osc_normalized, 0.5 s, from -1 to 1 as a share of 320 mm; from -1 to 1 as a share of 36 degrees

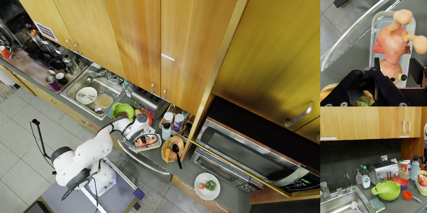R 364 -70 209, -6 4 -100, 56 83 0, 49. Camera 65 -488 1566, 38 32 -87, 63 -77 0

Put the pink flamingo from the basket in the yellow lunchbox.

[-0.017, 0.000, 0.026, -0.004, -0.018, 0.010, -0.10]
